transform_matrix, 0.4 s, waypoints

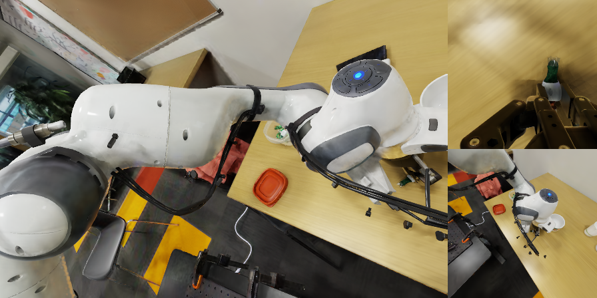R 497 -413 14, 0 -1 -100, 77 64 0, 21. Camera 239 -514 631, 37 72 -59, 26 -69 -67
matrix: -0.636 0.772 0.001 0.497 0.772 0.636 -0.006 -0.413 -0.005 -0.003 -1.000 0.014; gripper: 0.021

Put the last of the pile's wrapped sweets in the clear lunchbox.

matrix: -0.668 0.744 -0.003 0.508 0.744 0.668 -0.002 -0.382 0.001 -0.003 -1.000 0.058; gripper: 0.000
